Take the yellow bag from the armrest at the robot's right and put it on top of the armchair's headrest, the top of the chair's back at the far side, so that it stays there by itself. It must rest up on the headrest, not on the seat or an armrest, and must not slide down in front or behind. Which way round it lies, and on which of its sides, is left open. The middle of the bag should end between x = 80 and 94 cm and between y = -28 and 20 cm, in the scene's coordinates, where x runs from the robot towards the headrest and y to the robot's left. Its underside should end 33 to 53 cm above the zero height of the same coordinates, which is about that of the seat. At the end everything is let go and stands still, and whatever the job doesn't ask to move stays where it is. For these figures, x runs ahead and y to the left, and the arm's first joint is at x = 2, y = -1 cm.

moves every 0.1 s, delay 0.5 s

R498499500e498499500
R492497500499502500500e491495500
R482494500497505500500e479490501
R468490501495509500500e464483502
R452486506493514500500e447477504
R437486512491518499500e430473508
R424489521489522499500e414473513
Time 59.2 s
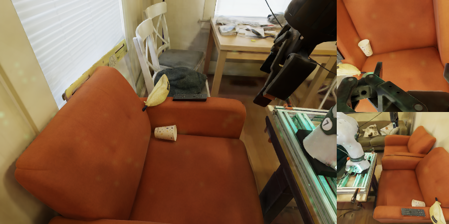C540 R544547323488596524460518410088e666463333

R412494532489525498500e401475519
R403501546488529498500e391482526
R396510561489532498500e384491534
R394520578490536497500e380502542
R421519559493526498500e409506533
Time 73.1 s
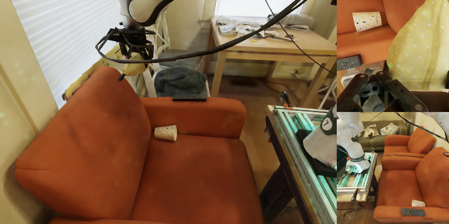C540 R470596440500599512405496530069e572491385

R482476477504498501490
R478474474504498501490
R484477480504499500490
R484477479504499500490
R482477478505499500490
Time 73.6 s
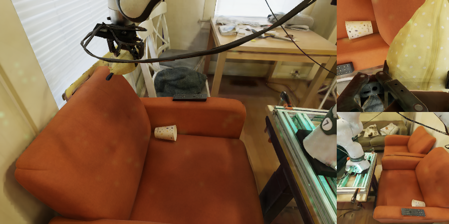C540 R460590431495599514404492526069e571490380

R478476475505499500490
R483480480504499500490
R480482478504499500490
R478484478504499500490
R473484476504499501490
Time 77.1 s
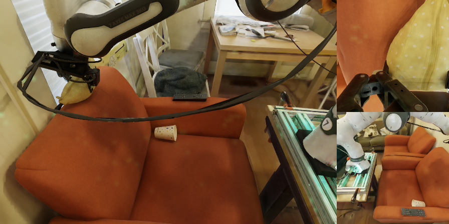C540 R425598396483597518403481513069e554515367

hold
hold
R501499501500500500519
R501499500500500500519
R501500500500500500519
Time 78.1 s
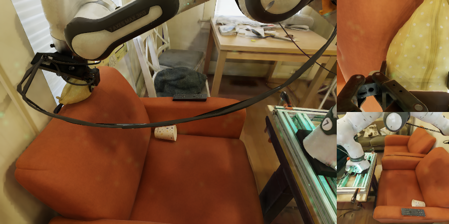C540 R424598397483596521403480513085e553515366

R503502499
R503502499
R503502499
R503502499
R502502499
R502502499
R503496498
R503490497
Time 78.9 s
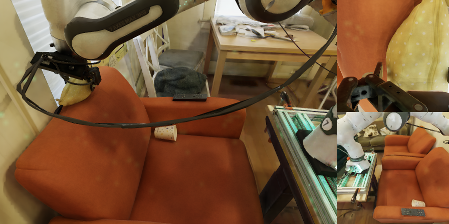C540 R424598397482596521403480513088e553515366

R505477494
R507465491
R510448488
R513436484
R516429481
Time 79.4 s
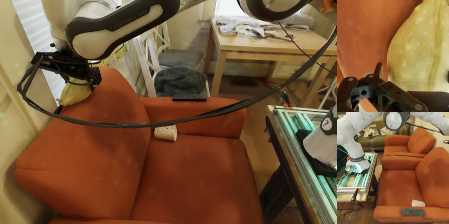C540 R425597397483596521403480513088e554512366

R517427480
R514449484
R510471488
R505491492
R502501494497500498500
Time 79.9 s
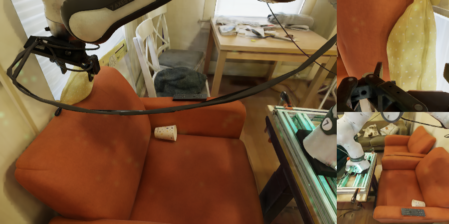C540 R427581394482596522403478513088e557503365

R499503495
R498500495
R496498496
R495498497
R495498498
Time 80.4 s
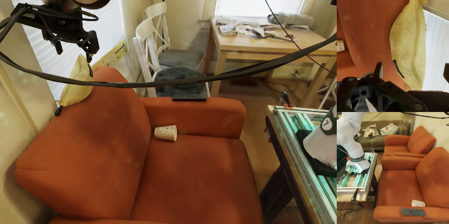C540 R431568391483596523403479512088e562494363

R495499500
R495501501
R496502501
R497502501
hold
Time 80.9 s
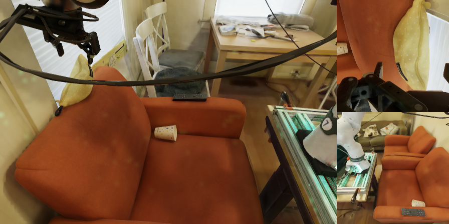C540 R431568390484596521403481514088e561494363

hold
hold
R501498499
R502499499
hold
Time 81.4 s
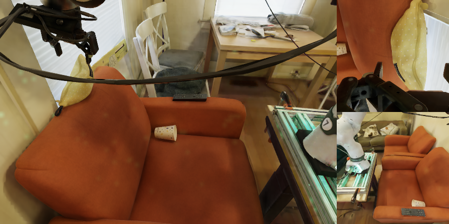C540 R430569390484597520403481513088e561495364

hold
hold
hold
hold
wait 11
R499500502
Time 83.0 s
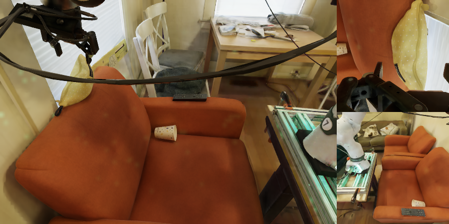C540 R431568389484597520403481513088e561495363

done
